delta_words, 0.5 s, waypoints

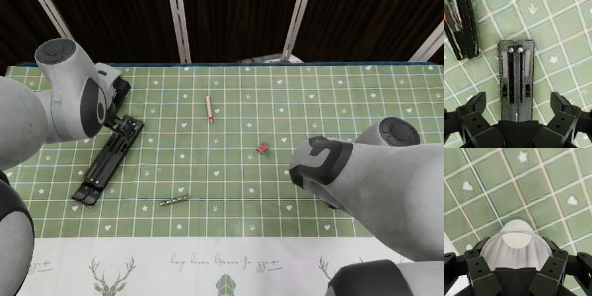R 278 814 222, -2 100 -1, 43 1 90, 67. L -293 787 372, 0 100 0, 90 0 -44, 85. Camera 871, -1 93 38, 100 1 0

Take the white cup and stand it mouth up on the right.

R right 4 down 4 away 3 tipright 2 open 1
